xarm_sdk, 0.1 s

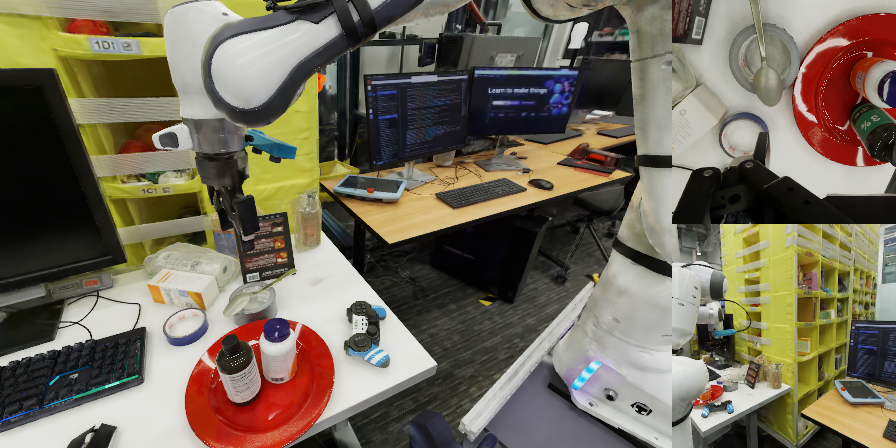R 421 -487 240, 0 1 -100, 1 100 1, 88. Camera 579 -16 533, -55 -68 -49, -78 63 0
arm.set_servo_cartesian([421.3, -487.0, 240.0, 179.7, -0.2, 179.6])
arm.set_gripper_position(850)

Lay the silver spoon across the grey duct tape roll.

arm.set_servo_cartesian([423.8, -488.6, 239.7, 179.7, 0.0, 179.7])
arm.set_gripper_position(848)
